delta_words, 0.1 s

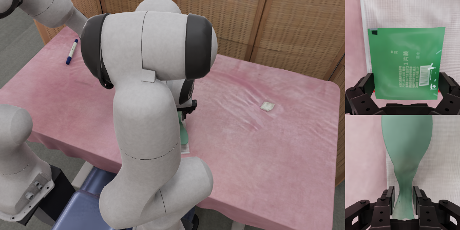R 26 889 665, 0 100 0, -100 0 -8, 24. L -154 894 788, 0 100 -1, 9 -1 -100, 81. Camera 943, 0 80 60, 100 0 0

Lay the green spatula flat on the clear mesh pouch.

R left 3 down 12 near 4 tipaway 0 close 15 L right 9 down 15 near 5 tipaway 0 close 13
